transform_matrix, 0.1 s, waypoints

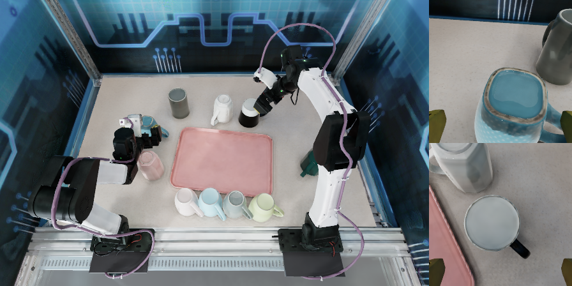R 478 -181 154, 30 39 -87, 83 -56 3, 93. L 387 277 93, 93 -2 -38, 1 -100 7, 93. Camera -115 0 850, 50 1 -87, 0 -100 -1
right matrix: 0.478 0.826 0.300 0.478 0.729 -0.563 0.388 -0.181 0.489 0.033 -0.871 0.154; gripper: 0.093
left matrix: 0.379 0.009 0.925 0.387 0.065 -0.998 -0.017 0.277 0.923 0.066 -0.378 0.093; gripper: 0.093

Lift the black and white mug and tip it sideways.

right matrix: 0.478 0.839 0.261 0.472 0.729 -0.544 0.415 -0.174 0.491 -0.008 -0.871 0.151
